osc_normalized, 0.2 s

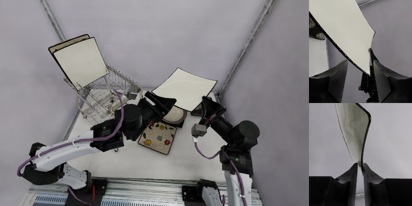R 274 -237 452, 74 67 12, -7 -10 99, 11. L 235 -95 471, 86 -50 -5, -15 -34 93, 49. Camera -99 -57 874, 64 3 -77, 6 -100 1

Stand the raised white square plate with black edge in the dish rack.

[-0.004, 0.008, 0.006, -0.005, 0.000, 0.007, 1.00, -0.002, -0.001, -0.003, 0.008, -0.004, -0.002, -0.10]
